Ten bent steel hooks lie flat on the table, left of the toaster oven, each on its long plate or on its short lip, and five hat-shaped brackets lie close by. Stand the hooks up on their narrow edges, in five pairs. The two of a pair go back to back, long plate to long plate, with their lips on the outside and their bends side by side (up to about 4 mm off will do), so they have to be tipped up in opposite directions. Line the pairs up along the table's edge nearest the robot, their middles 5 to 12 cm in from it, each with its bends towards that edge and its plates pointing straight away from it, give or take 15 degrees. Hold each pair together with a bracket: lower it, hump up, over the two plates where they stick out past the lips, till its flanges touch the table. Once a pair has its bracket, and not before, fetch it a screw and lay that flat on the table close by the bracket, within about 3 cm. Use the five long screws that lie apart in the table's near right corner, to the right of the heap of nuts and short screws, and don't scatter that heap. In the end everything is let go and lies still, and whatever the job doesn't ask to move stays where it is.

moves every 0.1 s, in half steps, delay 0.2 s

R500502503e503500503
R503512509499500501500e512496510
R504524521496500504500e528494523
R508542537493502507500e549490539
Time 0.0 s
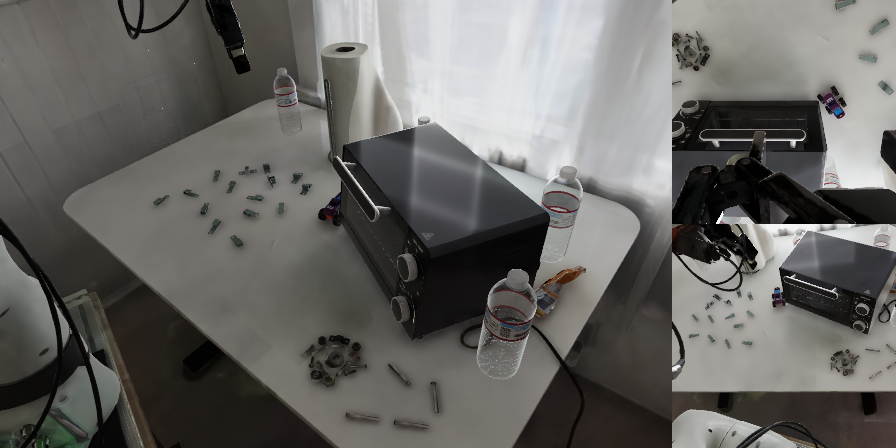C538 R457561428515599498469507595087e370486338

R511560553490502510500e572488556
R517574570488504511500e594490573
R519590581487504512500e615494586
R519606592485506517500e633502597
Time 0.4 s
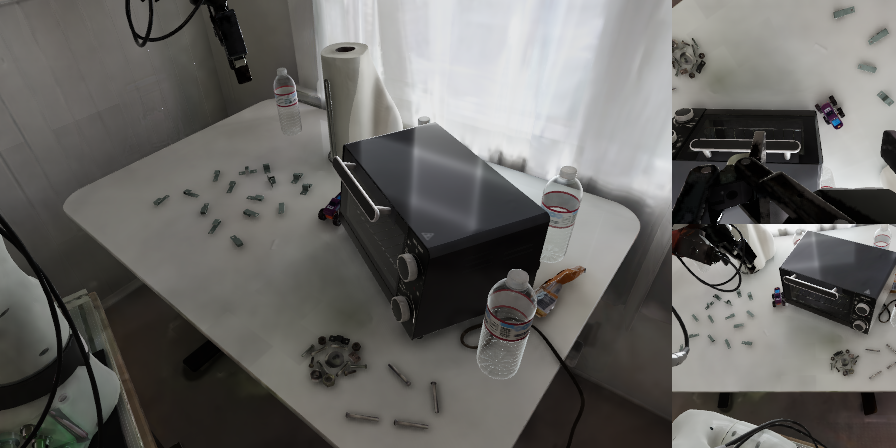C538 R456567432511599495468509594087e375485342

R513620601487506521500e649514604
R504632609489508524500e663530607
R494644616489508527500e673548609
R477652621492508530500e677566608
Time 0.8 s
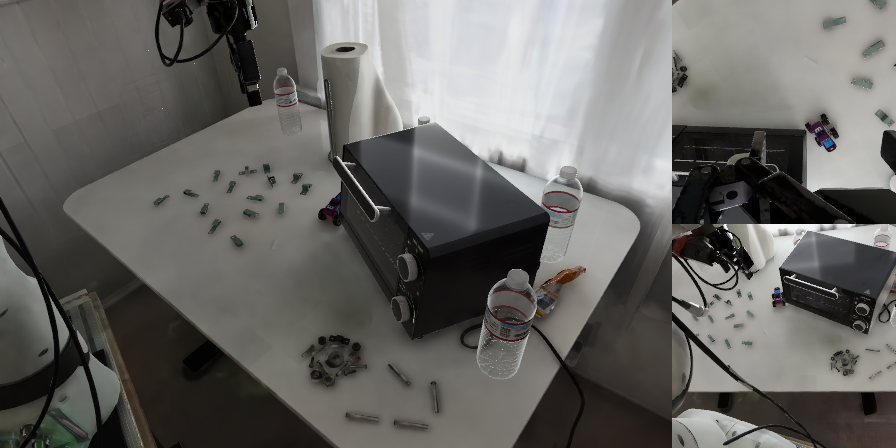C538 R455586444501599487468513594087e393486355

R464654625495510532500e680586602
R456652628499514537500e680606594
R450646625502518540500e675624585
R443640623502522542500e668642575
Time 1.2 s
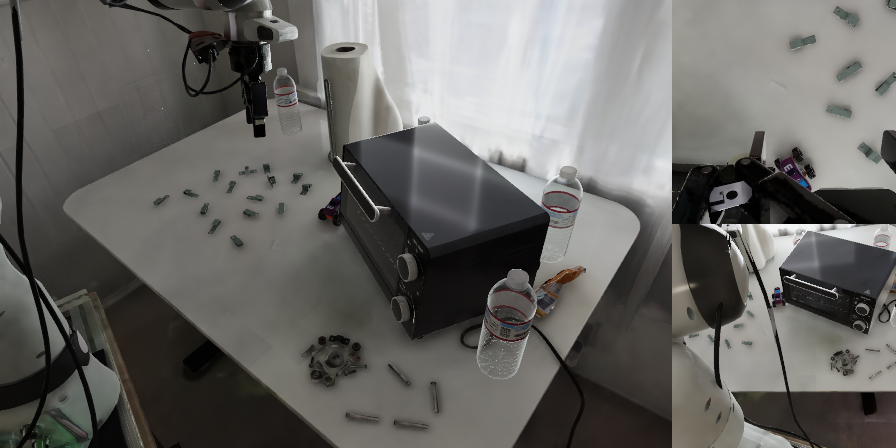C538 R448609459486598483468512594087e415495369

R438630620503526544500e657656563
R436620619505530545500e644666553
R438608614506532547500e628672541
R442594607505534545500e610676531
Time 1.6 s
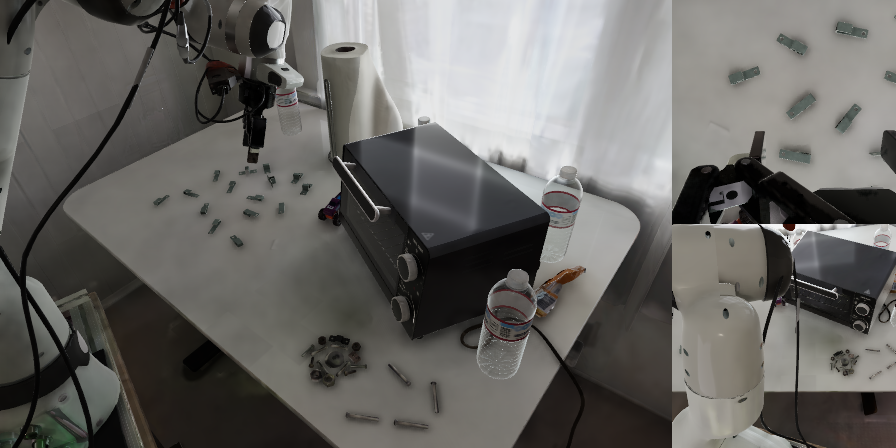C538 R439627472468593484473507596087e434510378

R449582601506536544500e593674522
R457572594503538541500e576668513
R465562583502538540500e561658506
R473552573499536537500e547646503
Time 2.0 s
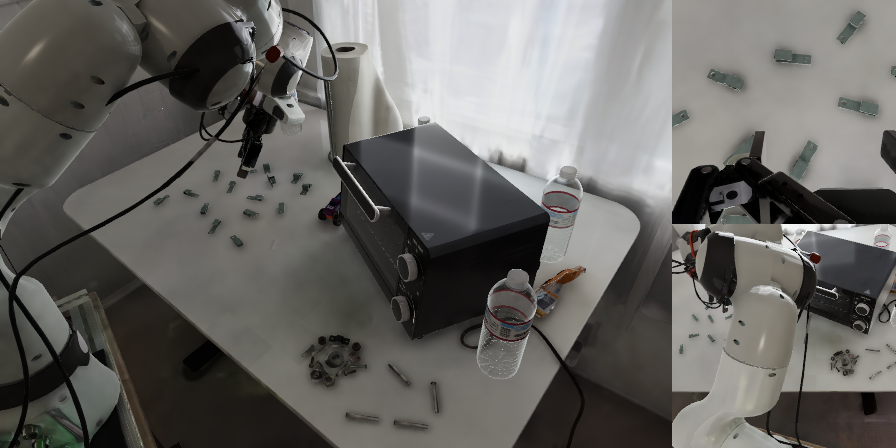C538 R429641485447585492486501599087e449532383

R480544563499532534500e534628501
R487534553499528528500e523608498
R493526542498524521500e514584498
R498516532498518513500e509558497
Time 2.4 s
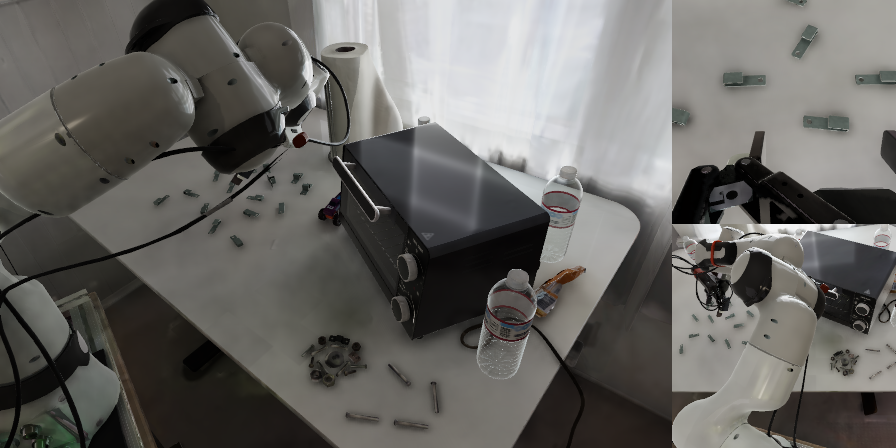C538 R423650494433574501501499600087e456551384

R501506521498512507500e504534499
R504500513497508503500
R505498509497506500500
R507498504496504498500
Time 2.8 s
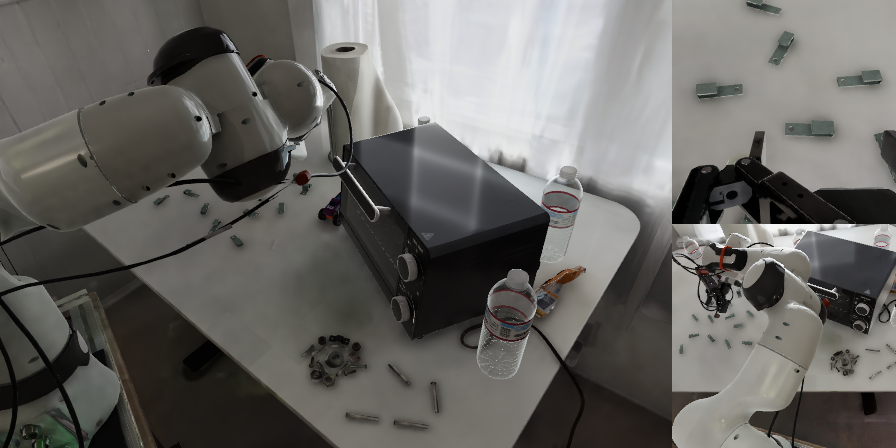C538 R422653498427568506508499600087e457560383

R508498503
R507500502
hold
hold
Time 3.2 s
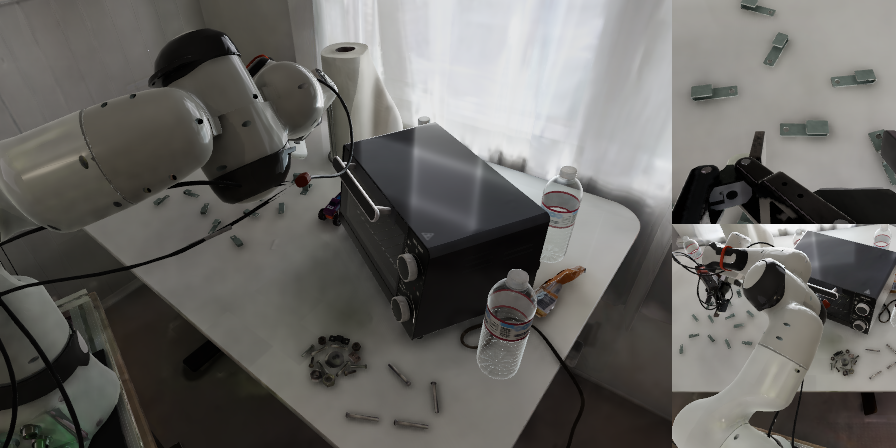C538 R422652499427568507510500600087e457560383

hold
hold
hold
hold
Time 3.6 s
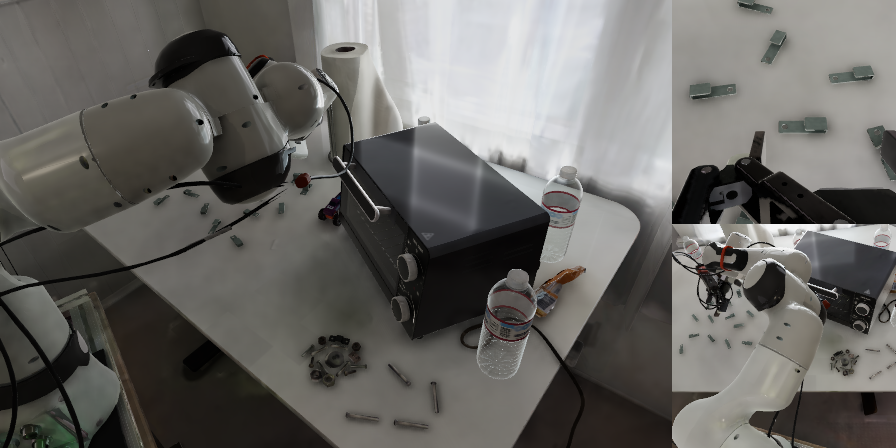C538 R423653499427568507510500599087e457561384

hold
hold
hold
hold
hold
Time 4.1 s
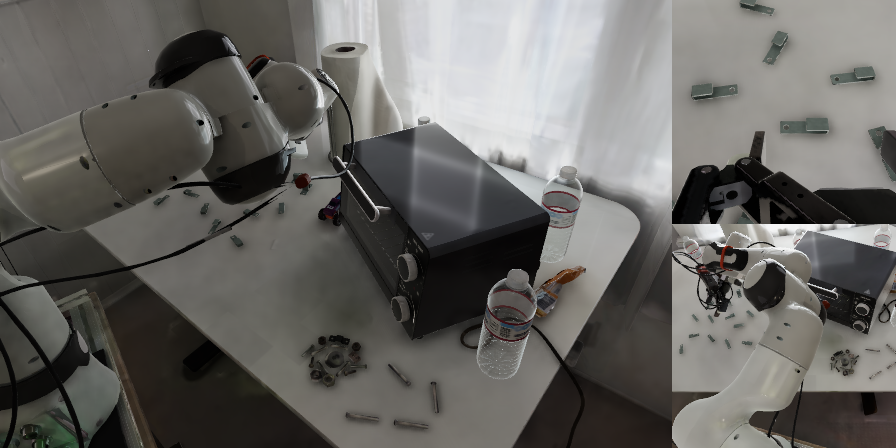C538 R423652498427568507510501600087e457561384

R491508503500500500473
R484516504501502499473
R482520504501502499474
R481524507501502499484
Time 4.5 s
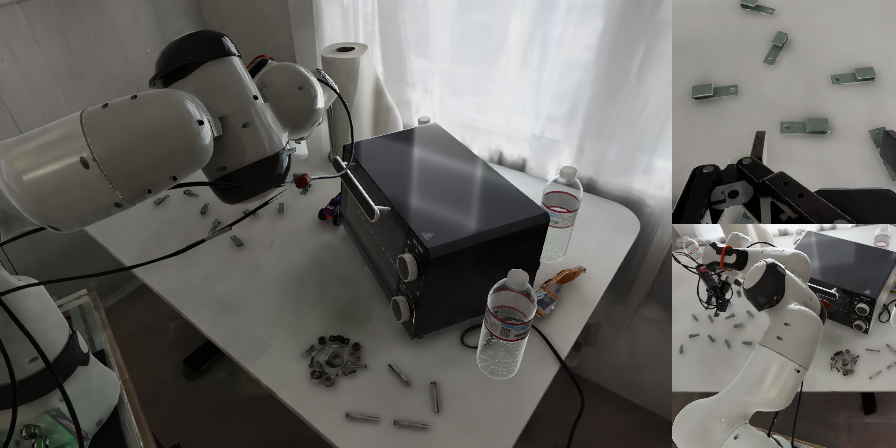C538 R422653498427568507510501600076e457561384

R487520507501502499493
R491520508
R494522508
R496524510503504497500
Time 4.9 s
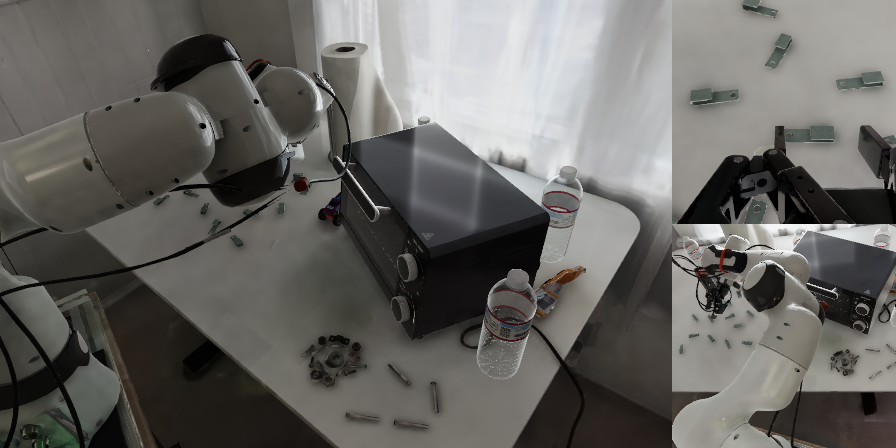C538 R420654498427568505509501600060e457562384

R496526510503506497500
R498522510502506496500
R500518508502504496500
R501514507
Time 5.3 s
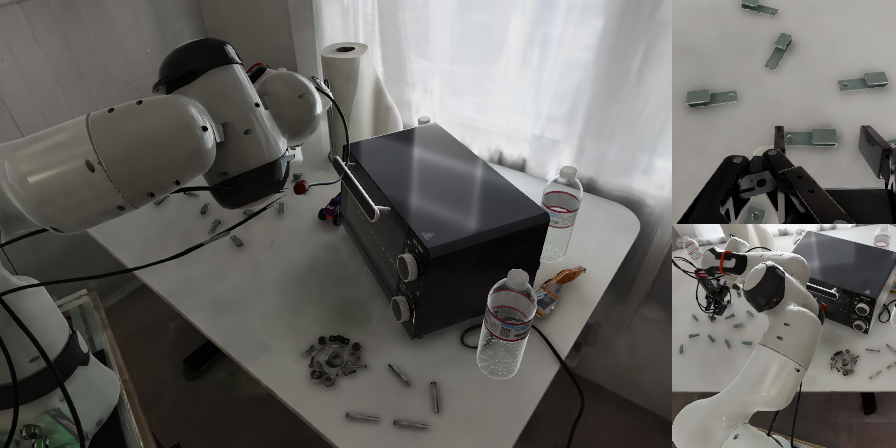C538 R418656498426567506509501600060e457563385

R503510509
R503510509
R505510509
R503510506
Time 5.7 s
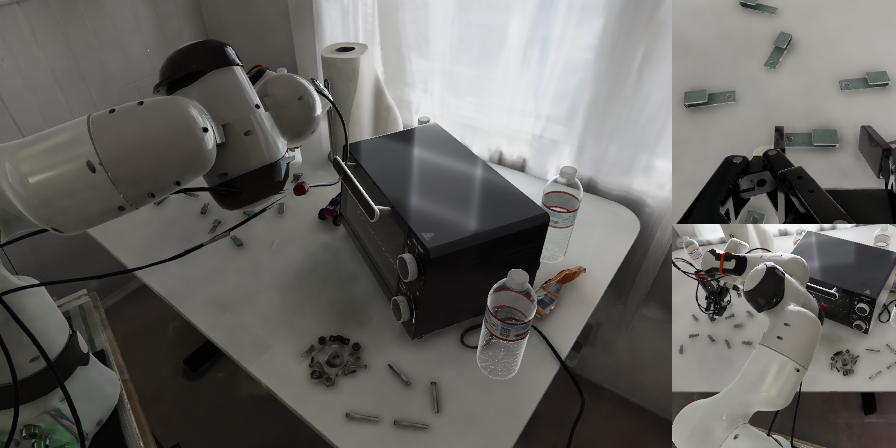C538 R418657499426567506509501600060e457564385

R503506503
hold
hold
R501496499
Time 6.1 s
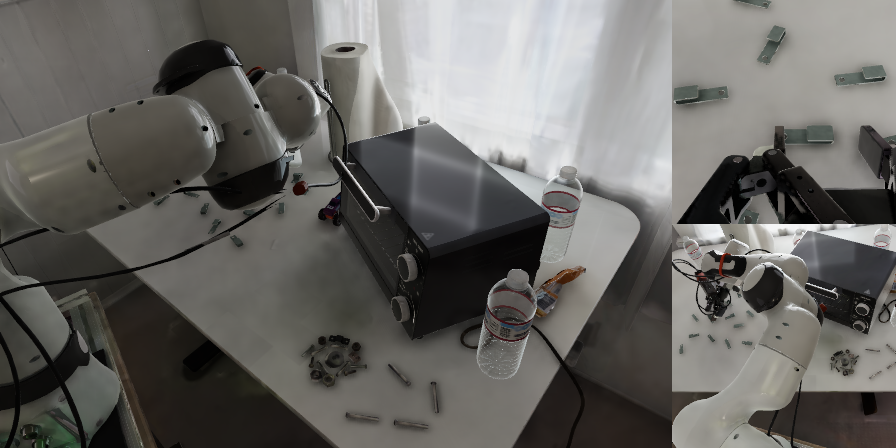C538 R418658500427568508511500599060e456564385

R502496496
R502496496
R502496496
R500498497
R499498496
R496500496
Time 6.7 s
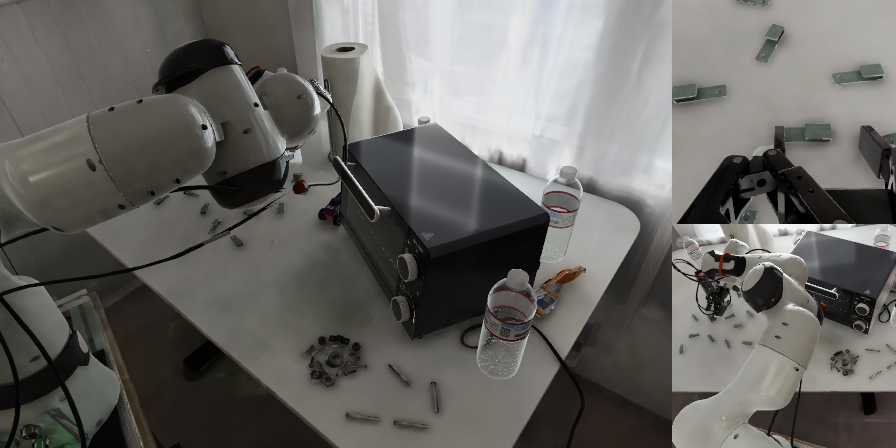C538 R419658500428569508511500599060e456564385

R496500496
R496498496
R497498497
hold
hold
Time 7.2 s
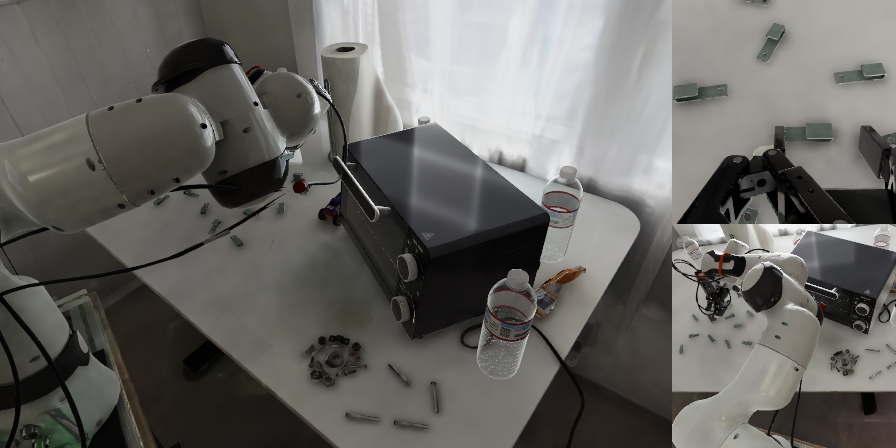C538 R419658500428569507510500599060e456563385

hold
R499498499501500501460
R499498499501500501460
R500500500501500501460
R500500500501500501460
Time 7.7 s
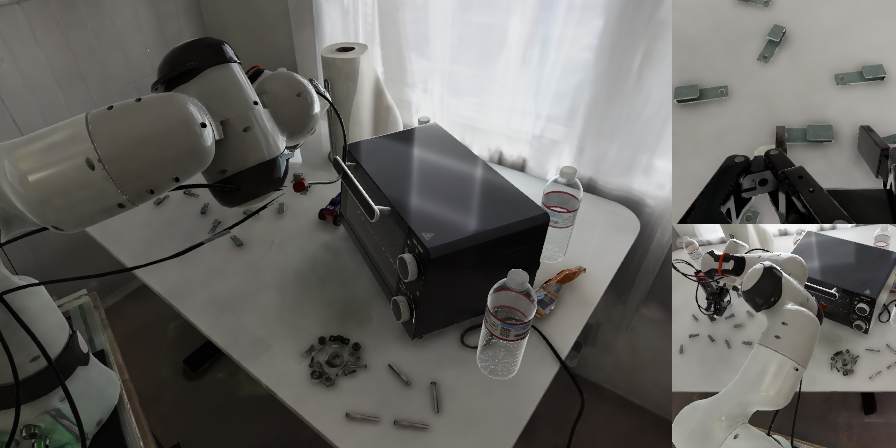C538 R418658499428569507510500599054e456563385

R501500499500500500460
R501500499500500500470
R501500499500500500479
R500500500500500500480
